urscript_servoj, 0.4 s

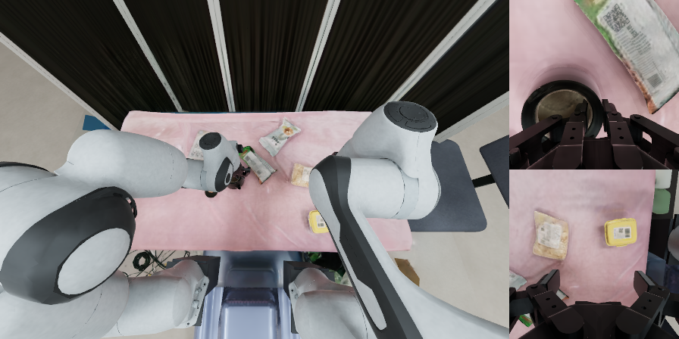R joints 1 -41 1 -154 1 112 45, 322 -240 301, -2 -1 -100, -100 -2 2, 85. L joints 7 14 -27 -147 -13 164 -54, 429 65 51, 2 -19 -98, 3 -98 19, 15. Camera 142 -28 851, 37 3 -93, 6 -100 -1
servoj([0.0115, -0.7159, 0.0168, -2.6892, 0.0089, 1.9480, 0.7833]) # right
rq_move(0) # right
servoj([0.1235, 0.2517, -0.4779, -2.5702, -0.2183, 2.8707, -0.9483]) # left
rq_move(209) # left

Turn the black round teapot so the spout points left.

servoj([0.2093, 0.2284, -0.5487, -2.5533, -0.1920, 2.7401, -0.5818]) # left
rq_move(255) # left
